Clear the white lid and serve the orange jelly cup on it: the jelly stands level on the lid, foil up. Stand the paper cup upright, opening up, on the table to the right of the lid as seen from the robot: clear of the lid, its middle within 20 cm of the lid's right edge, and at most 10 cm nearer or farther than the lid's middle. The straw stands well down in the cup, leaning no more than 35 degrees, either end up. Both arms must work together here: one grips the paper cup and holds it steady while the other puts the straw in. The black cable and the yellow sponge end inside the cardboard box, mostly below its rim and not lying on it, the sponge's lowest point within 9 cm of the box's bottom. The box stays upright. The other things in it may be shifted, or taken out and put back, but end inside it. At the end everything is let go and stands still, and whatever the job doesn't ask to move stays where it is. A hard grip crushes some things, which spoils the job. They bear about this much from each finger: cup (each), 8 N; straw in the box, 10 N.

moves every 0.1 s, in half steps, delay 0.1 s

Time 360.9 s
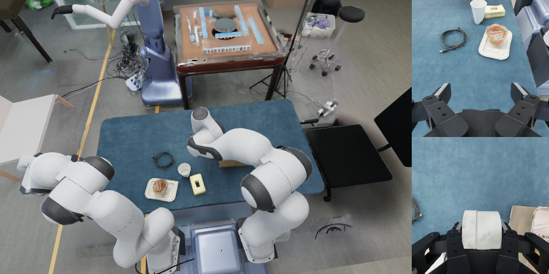C559 R488762397499599516599499516044e548644303 L355760346571570510514500401085e401653295

R482576530506502499490
R484582530508502499490
R486588531508502501490
R487576529508502501490
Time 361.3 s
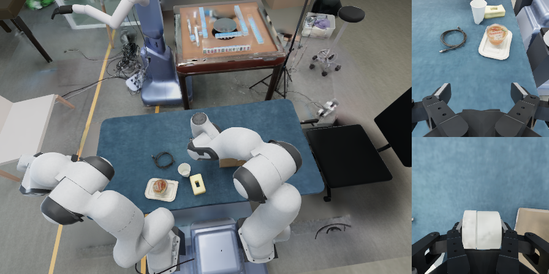C559 R487773398499599515599498516044e543646309 L355760346571570510514500401085e401653295

R491578527508502501490
R493572527508502501490
R493566527508502501490
R491558527508502501490
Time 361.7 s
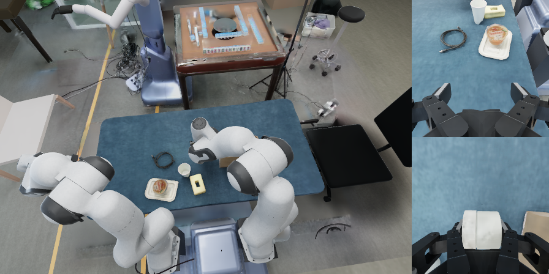C559 R487783399499599516599498516044e539649315 L355760346571570510514500401085e401653295

R491544525508502501490
R489536527508502501490
R489532527508502501490
R489530527508502501490
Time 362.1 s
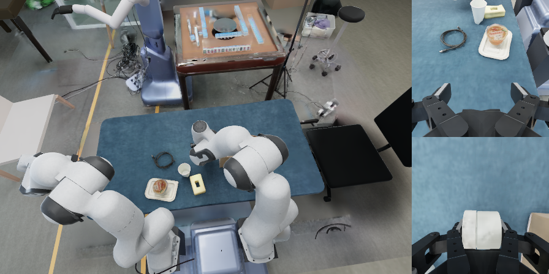C559 R487788399500599516599498516044e537651318 L355760346571570510514500401085e401653295

R487530527508502501490
R487532527508500501490
R487532529508500501490
R487530527506500501490
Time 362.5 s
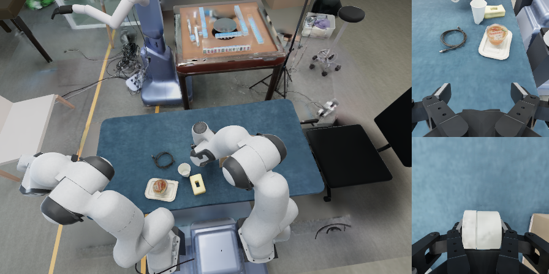C559 R487791399500599516599498516044e536652319 L355760346571570510514500401085e401653295

R485524526506502501490
R485518526508502503490
R485514526508502503490
R487512525508502503490
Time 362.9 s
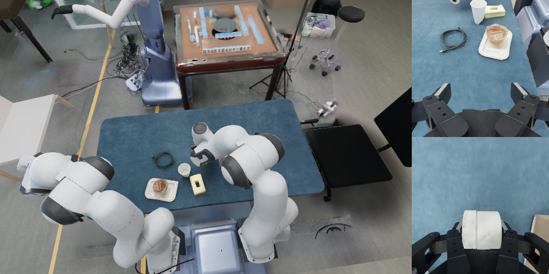C559 R487792399500599516599498516044e535653321 L355760346571570510514500401085e401653295

R487512525508502501490
R490514521
R492512515
R493508507
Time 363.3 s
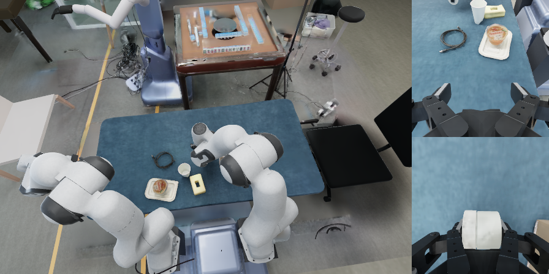C559 R486794402499598519599498515044e534655322 L355760346571570510514500401085e401653295

R496502502
R498496500
R500494498
R502494498
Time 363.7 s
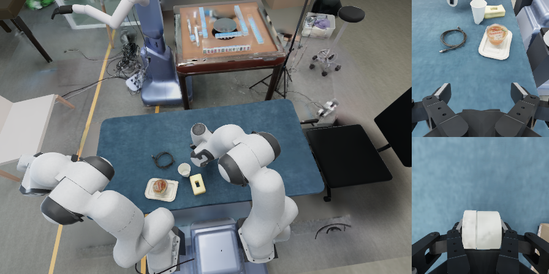C559 R485795403499598519599498515044e533656323 L355760346571570510514500401085e401653295

R502494496
R502494496
R502494496
R502494496
R502494496
R502494496
R503496494
R505498495
R505500495
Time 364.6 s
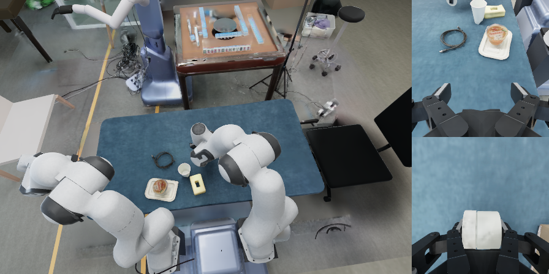C559 R485794403499598520599498515044e534655323 L355760346571570510514500401085e401653295

R505502495
R505502495
R502500496
hold
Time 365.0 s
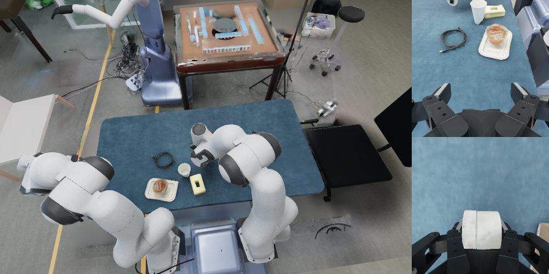C559 R486794402499598519599498515044e534655322 L355760346571570510514500401085e401653295

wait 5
R500514500
R500524500
R500526502
R498532504
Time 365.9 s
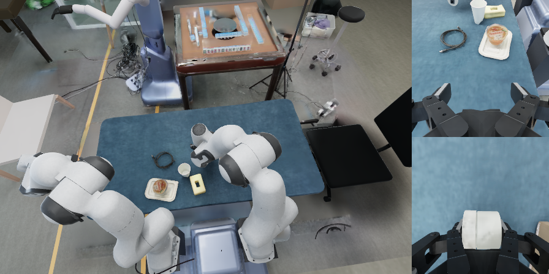C559 R486795401500598519599497515044e534655322 L355760346571570510514500401085e401653295

R495534507
R495536509
R493538511
R490532513
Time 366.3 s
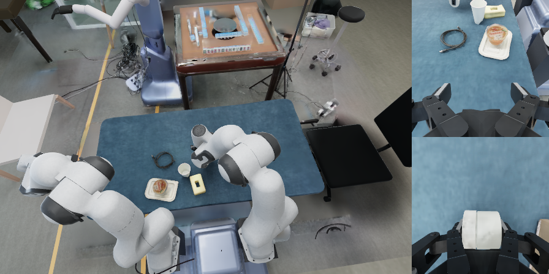C559 R487797400501598518599496515044e533656323 L355760346571570510514500401085e401653295

R490532513
R488532515
R488528515
R488524517
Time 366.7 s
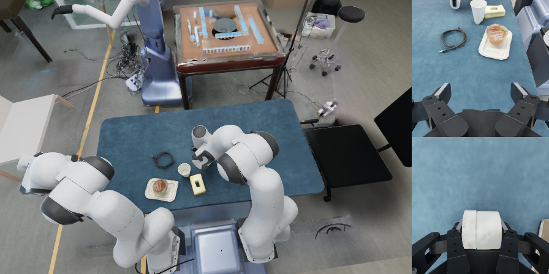C559 R487799400501598518599497515044e532657324 L355760346571570510514500401085e401653295

R488520517
R488518517
R486516516504498504518
R486516516504498504518
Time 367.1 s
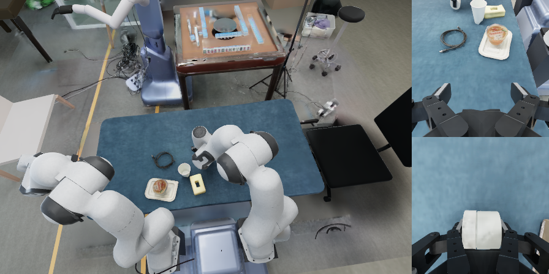C559 R487800400500598518599497515044e532657325 L355760346571570510514500401085e401653295

R488516515502498502518
R493514511500500502508
R497510508
R500504504
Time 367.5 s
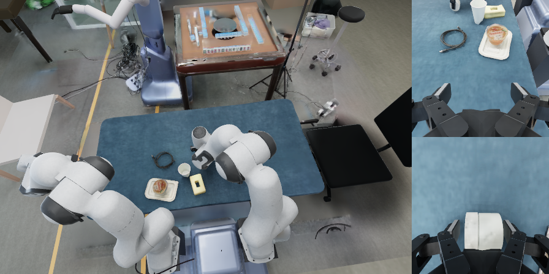C559 R486802402499598519599498515061e531659326 L355760346571570510514500401085e401653295

hold
R502496500
R502494498
R502496498
R502496496
